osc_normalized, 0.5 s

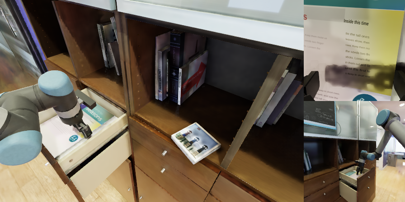R 611 4 -97, 10 24 -97, 11 -97 -23, 85. Camera 458 -510 430, 59 49 -64, 64 -77 0

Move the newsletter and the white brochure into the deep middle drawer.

[0.027, 0.005, 0.130, 0.219, -0.110, -0.231, -1.00]
